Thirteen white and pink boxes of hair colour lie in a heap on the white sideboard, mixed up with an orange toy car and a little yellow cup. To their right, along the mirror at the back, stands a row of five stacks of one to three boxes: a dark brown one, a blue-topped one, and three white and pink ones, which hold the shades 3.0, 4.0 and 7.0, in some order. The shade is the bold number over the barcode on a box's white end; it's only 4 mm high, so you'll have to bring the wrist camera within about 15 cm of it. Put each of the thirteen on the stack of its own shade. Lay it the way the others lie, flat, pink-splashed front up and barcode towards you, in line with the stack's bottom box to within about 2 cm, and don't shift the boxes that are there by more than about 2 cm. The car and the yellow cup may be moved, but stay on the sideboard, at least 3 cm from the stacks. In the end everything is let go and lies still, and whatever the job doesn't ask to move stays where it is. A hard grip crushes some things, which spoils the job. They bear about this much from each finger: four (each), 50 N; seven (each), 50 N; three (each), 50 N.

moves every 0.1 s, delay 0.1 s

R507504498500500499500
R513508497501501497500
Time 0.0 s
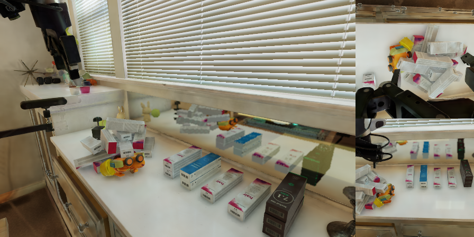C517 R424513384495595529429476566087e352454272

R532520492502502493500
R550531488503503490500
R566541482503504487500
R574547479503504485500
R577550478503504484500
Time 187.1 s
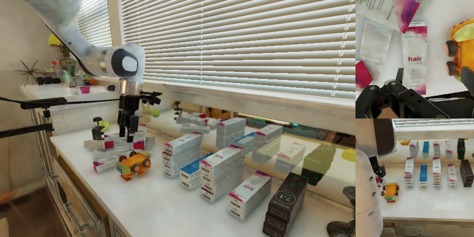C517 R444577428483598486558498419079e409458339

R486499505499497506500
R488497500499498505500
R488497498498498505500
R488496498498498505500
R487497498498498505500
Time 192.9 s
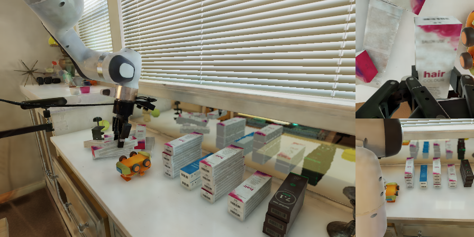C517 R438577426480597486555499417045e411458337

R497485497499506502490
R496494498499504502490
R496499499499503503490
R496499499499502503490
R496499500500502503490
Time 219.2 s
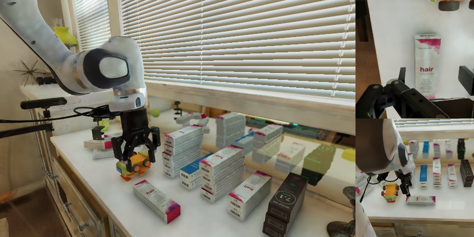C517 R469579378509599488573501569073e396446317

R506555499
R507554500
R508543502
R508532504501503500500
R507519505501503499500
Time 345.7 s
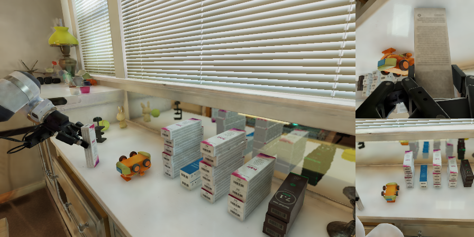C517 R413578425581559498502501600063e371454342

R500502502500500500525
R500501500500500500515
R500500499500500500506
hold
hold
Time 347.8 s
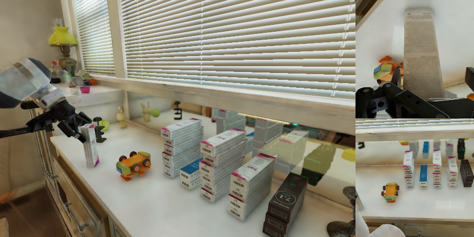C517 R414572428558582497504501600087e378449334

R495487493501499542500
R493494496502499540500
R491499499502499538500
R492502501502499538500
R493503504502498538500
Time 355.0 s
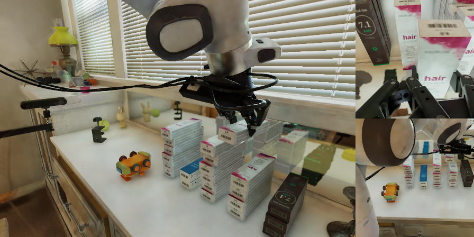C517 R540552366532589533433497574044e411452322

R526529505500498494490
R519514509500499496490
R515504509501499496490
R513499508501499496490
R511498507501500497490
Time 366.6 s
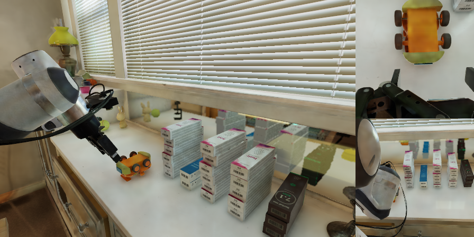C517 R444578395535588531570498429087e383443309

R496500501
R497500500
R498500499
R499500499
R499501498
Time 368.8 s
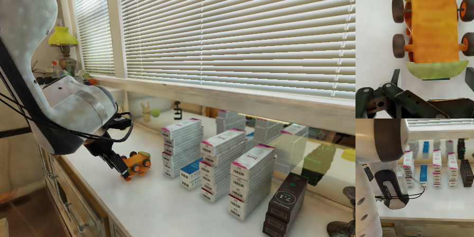C517 R448595400529591530570501429087e405450323

R507499505499500497460
R507499505499500497460
R506500505499500497460
R503500504499500498460
R501501502499500499460
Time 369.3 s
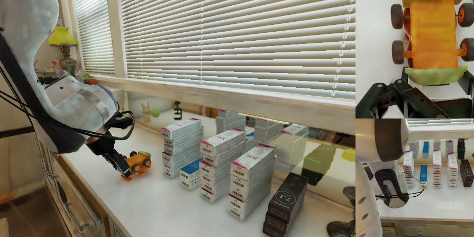C517 R450594401531590529570499428067e406450323

R500501502500500500460
R499501501500500500460
hold
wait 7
R500495499
R500488499
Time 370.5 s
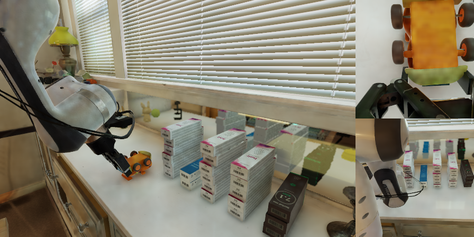C517 R450594402532590529570499428067e405450324

R499477499
R498467499
R489459505501505498490
R481454511503511496490
R469461520503520494490
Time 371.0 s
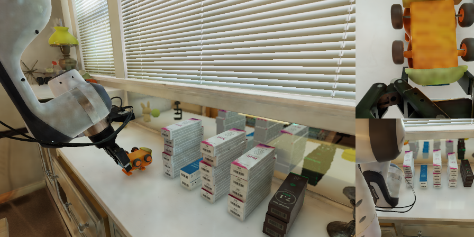C517 R448589406531591528565501424067e401449323

R463470525503527492490
R462483527503529492490
R465492529504528493490
R479499523503520495490
R490506517503513498490
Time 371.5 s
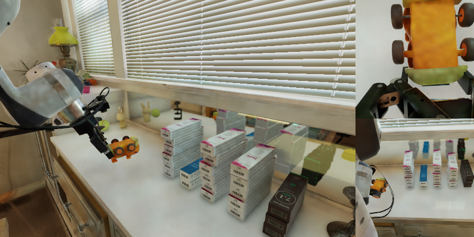C517 R433584417546587518539499408067e391447324

R500507509501507500490
R506504504500504500490
R508500503
R508496502
R507494502
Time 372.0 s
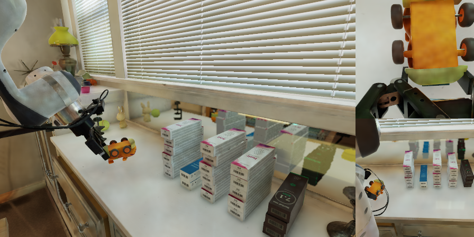C517 R431587419546588516533500406067e393448328

R507493501
R506494500
R504495499
R503496498
R502496498
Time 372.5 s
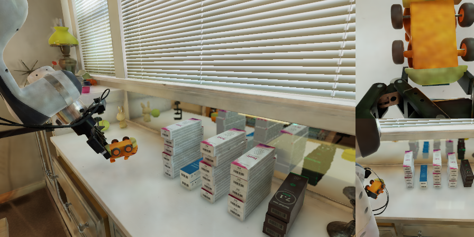C517 R432586419546587516532500405067e393448328

R501496499
R500497499
R500498499
R499499498
R499500498
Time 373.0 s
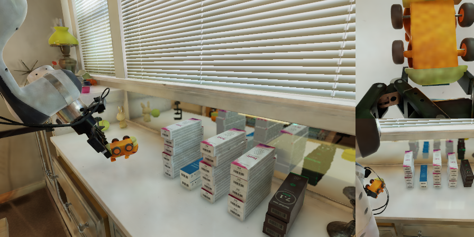C517 R433585420547587516533500406067e393448328

R499500497
R499501497
R499501498
R500500498
hold
hold
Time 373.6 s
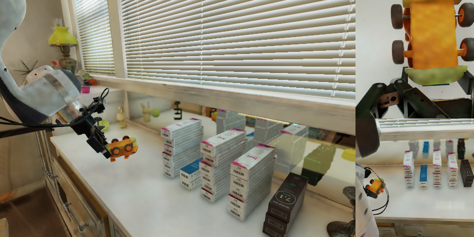C517 R433585419547587516533500406067e393448328

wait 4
R499506501
R499512501
R499519501
R499527501
R499528502
R499527504
R499519506
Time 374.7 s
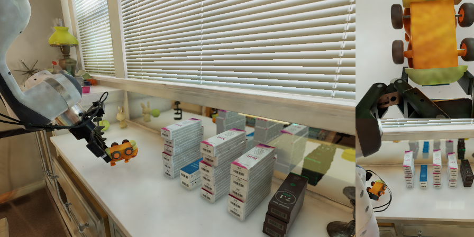C517 R433590417548586516534499406067e395449329

R500513509
R501508510
R501507510
R501507509502502500520
R500507508502502500520
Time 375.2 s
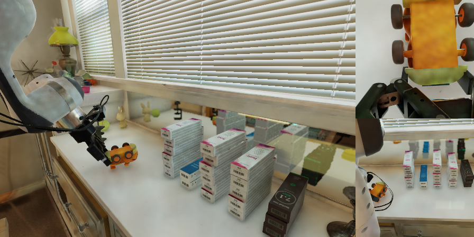C517 R433592417547587516534499406067e397450331

R500507507501502500520
R499506505500501501514
R497500503
R496493500
R494479497
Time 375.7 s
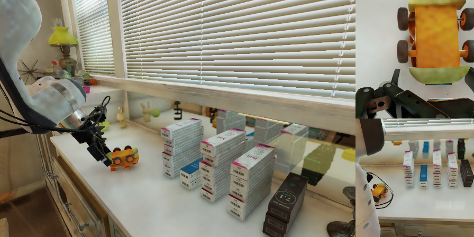C517 R433593420547586517533500406087e397451332

R491467494
R493448494
R495433492
R499431489
R502436487500498497500
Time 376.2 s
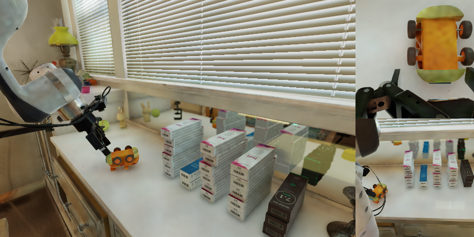C517 R432579423546588516531501405087e391448326

R502452484499498497500
R501467483
R499482483
R499492484
R499496485
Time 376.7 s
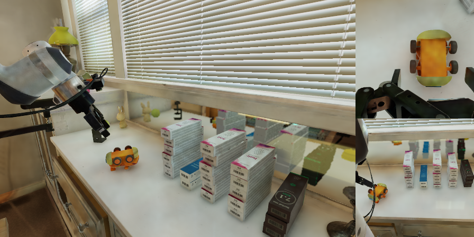C517 R433567423548586518533501406087e382445318

R499498486
R499497487
R498497487
R499496489
R499496492
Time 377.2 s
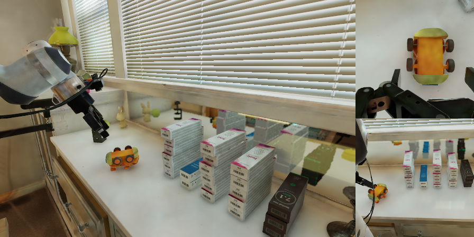C517 R433567420547587517533500406087e381444316

R500497495
R500499498
hold
R500501502
R500501502
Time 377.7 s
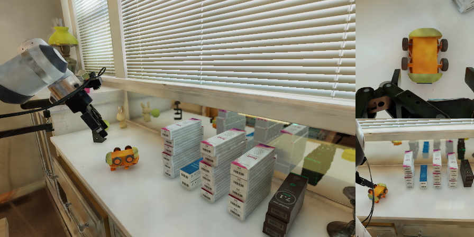C517 R433566419548586516533500406087e379444314

R500501502
R500501503
R500501503
R500501503
R500501503
R500501503
R500501503
R500501503
R500501502
R500502502
R500502502
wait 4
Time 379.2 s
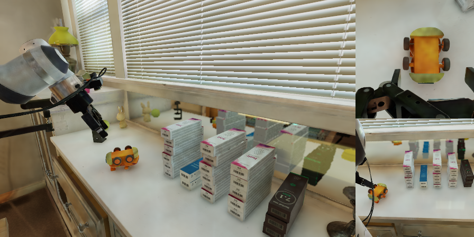C517 R433566419547587516533500406087e380444315

hold
hold
hold
hold
hold
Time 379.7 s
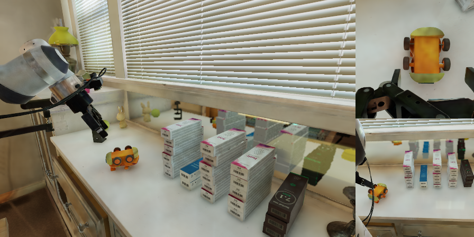C517 R432566419547587516533500406087e380444315

hold
hold
hold
hold
hold
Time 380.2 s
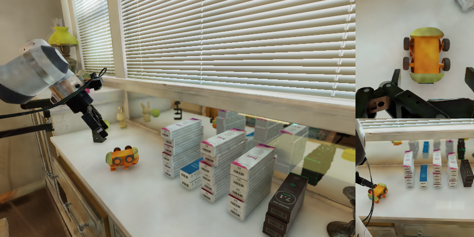C517 R433566419547587516533500406087e380444315

hold
hold
hold
hold
hold
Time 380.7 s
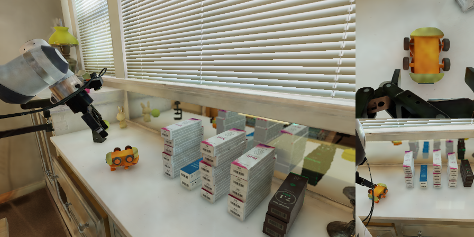C517 R433566419547587516533500406087e380444315

done
